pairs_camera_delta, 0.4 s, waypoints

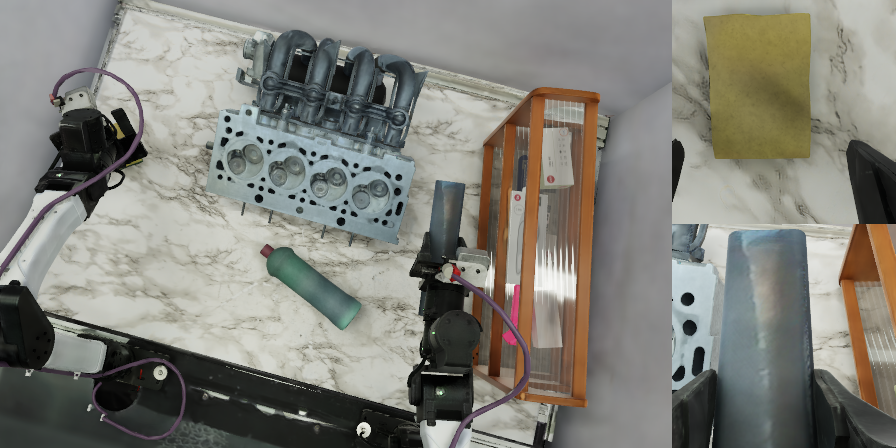R 179 28 818, 14 -93 34, 99 13 -5, 50. L -457 -157 1017, -27 -52 81, 93 -37 6, 87. Camera 1072, 0 -14 -99

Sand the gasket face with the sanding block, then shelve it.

R: position x=-39 y=-35 z=-1 rotation rx=+14.0 ry=+1.5 rz=+4.4 grip=-20 | L: position x=+0 y=+0 z=+0 rotation rx=-0.1 ry=-0.1 rz=+0.0
